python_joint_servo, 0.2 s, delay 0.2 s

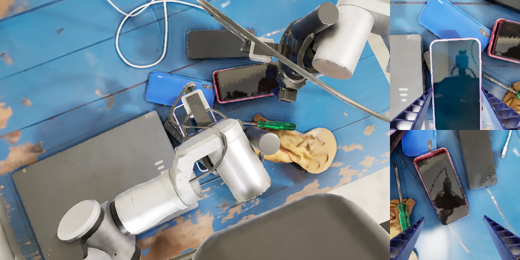R joints -40 -68 44 -107 -68 67 -105, 381 -262 88, 21 20 -96, 85 -53 7, 102. L joints -50 7 -61 -98 18 105 7, 306 -52 68, 37 4 -93, 5 -100 -3, 82. Camera 180 19 997, 15 -6 -99, -38 -93 0
right.servo_j([-0.694, -1.193, 0.765, -1.865, -1.183, 1.174, -1.828])
right.gripper.move(0.102)
left.servo_j([-0.879, 0.115, -1.066, -1.714, 0.323, 1.841, 0.127])
left.gripper.move(0.082)

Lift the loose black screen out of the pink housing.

right.servo_j([-0.755, -1.171, 0.791, -1.749, -1.250, 1.217, -2.038])
right.gripper.move(0.103)
left.servo_j([-0.929, 0.071, -1.138, -1.598, 0.342, 1.816, -0.058])
left.gripper.move(0.041)
